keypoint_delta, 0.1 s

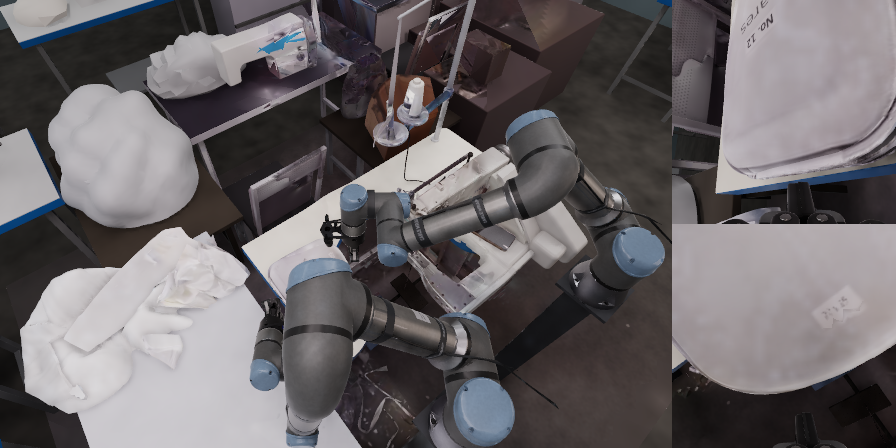R 49 1123 663, 3 100 -4, -5 4 100, 0. L -200 1143 512, -5 50 87, 33 83 -46, 3. Camera 1201, -1 81 58, 100 1 0

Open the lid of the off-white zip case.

R503506500500500500500500500 L499505500499496502502503498
